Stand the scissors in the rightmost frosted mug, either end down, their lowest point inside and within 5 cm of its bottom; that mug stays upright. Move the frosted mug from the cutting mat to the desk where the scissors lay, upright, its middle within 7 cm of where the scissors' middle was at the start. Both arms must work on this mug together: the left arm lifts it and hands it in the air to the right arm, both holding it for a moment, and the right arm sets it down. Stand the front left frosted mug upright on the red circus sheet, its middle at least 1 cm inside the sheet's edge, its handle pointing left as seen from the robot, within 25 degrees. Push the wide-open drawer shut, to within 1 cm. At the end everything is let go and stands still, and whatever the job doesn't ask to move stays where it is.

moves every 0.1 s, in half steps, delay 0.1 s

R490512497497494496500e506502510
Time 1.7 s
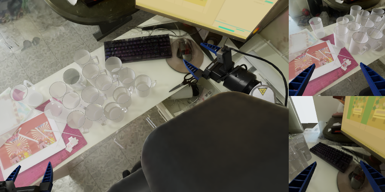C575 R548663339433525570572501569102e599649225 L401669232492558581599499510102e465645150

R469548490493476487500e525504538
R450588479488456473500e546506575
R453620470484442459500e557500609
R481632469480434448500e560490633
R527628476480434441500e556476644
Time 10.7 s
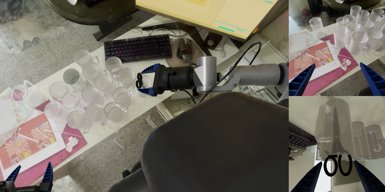C575 R494686317423562516480500402084e614623295 L401669232492558581599499510102e465645150

R533462493
R536446492500500500509
R533438493500500500509
R519418499502500501505
R507402499
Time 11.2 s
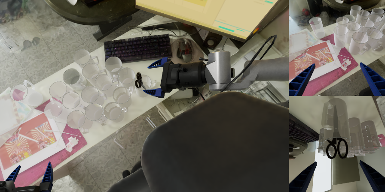C575 R501674315423562516480500402101e620612295 L401669232492558581599499510102e465645150

R499434502
R498478504
hold
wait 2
L500502504e497500501
L504506518498502495500e487504507
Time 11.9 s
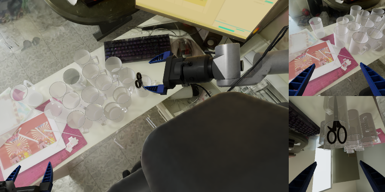C575 R501664315423562516480501402101e622603296 L401669232492558581599499510102e465645150

L507512538498502487500e472506514
L508516557497504485500e459510521
L512522570495506484500e449510527
L516524579492506482500e441510534
L519524586488506480500e434506542
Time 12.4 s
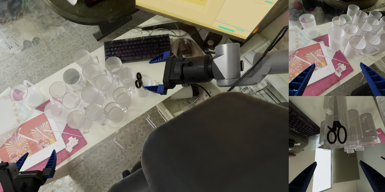C575 R501664315423562516480500402101e622603296 L404674244502561579599486509102e456646156

L520524588485504482500e427502547
L518524587483502486500e427498551
L516524584479502489500e425492555
L510522578476498494500e425484559
L501518569475494500500e429478559
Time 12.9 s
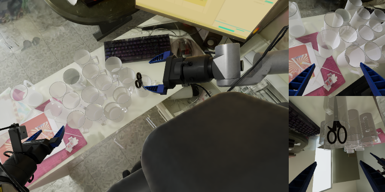C575 R501664315423562516480500402101e622603296 L408681265512573568595472513102e437646168

L493516558475492504500e434472558
L483512548477488508500e439466553
L472508539480484512500e445462550
L461502534482482515500e452460547
L458496527486482517500e456460542
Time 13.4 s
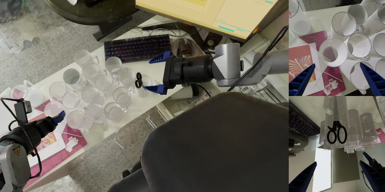C575 R501664315423562516480500402101e622603296 L403685278499586551593482532102e422638181

L455490521488484518500e465462535
L456488515491484516500e472466530
L460488510494486515500e479470523
L469492506496490511500e485478515
L482494504499494506500e491486509
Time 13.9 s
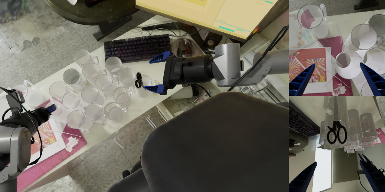C575 R501664315423562516480500402101e622603296 L392683282480588542588498547102e414630189

L492496502e495494504
hold
hold
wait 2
L498512499499500502460
L500524500499500502460
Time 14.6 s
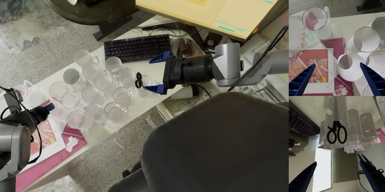C575 R501664315423562516480500402101e622603296 L391682282477588542588500548095e413628190

L504530500499500497460e496492495
L504532497499500497466e494486494
L499530497499502502479
L501528498500502500492
L504520497
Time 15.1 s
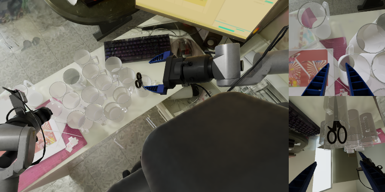C575 R501664315423562516480500402101e622603296 L390689283477588542588500548036e413627189

L504520497
L503524499e500498500
L504522497e498496499
L500518496
L502516501
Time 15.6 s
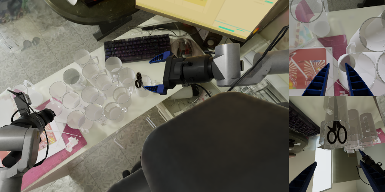C575 R501664315423562516480500402101e622603296 L391694282478588542588500548035e413628189

L502518501
L504516500
L503508499500500500465
L503504499500500500465
L503504499500500500481
